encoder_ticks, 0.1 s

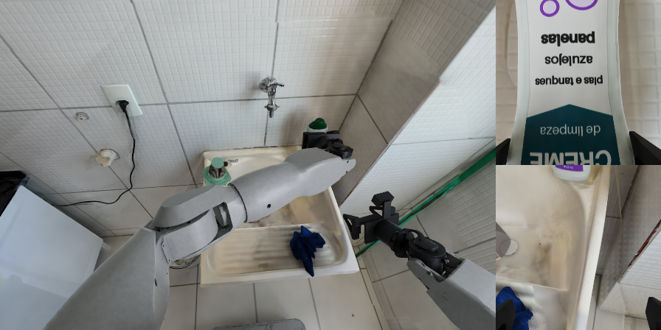R joints 35 -48 0 126 -48 -27 -17, 419 -314 149, 78 15 -60, 18 -98 -1, 89. L joints 54 -1 -80 -65 -102 -7 63, 703 -239 201, 87 -4 -49, 5 100 0, 73. Torso joints -124. Base. Head -5 55. Camera 166 55 783, 59 -6 -81, -9 -100 1
2452,1504,2043,3479,1499,1738,1858,89,2658,2032,1136,1312,888,1971,2759,73,-124,0,0,2048,1992,2669

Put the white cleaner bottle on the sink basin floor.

2452,1504,2043,3479,1499,1738,1858,89,2659,2033,1136,1310,889,1971,2759,32,-124,0,0,2048,1992,2669
